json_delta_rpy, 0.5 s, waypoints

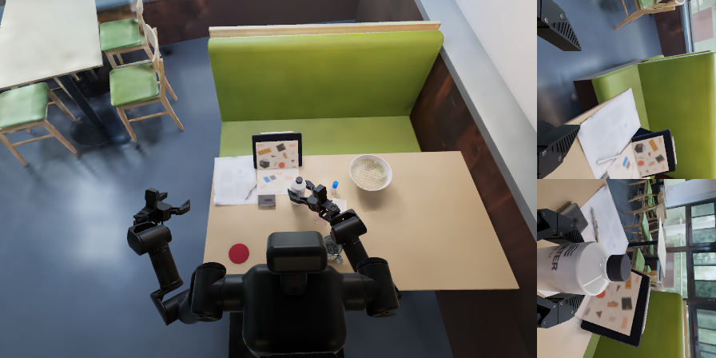R 542 -55 98, 71 62 -34, 66 -75 0, 66. L 481 464 139, 76 -29 -59, -36 -93 0, 108. Camera -171 49 1343, 52 1 -85, -2 -100 -2

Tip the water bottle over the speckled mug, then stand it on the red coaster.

{"right": {"position": {"x": -0.8, "y": 0.2, "z": 30.3}, "rotation": {"roll": 0.0, "pitch": 0.3, "yaw": -0.2}, "grip": 0.25}}
